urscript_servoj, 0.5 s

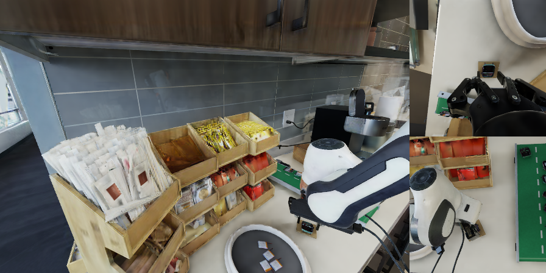R joints -48 -23 52 -166 15 156 54, 370 -51 28, 9 -19 -98, 91 41 1, 54. Camera 167 491 528, 81 -49 -32, -53 -85 -4
servoj([-0.8326, -0.4002, 0.9020, -2.8903, 0.2613, 2.7297, 0.9445])
rq_move(99)

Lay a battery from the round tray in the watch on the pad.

servoj([-0.7672, -0.5226, 0.9811, -2.7203, 0.4629, 2.4013, 1.4532])
rq_move(141)
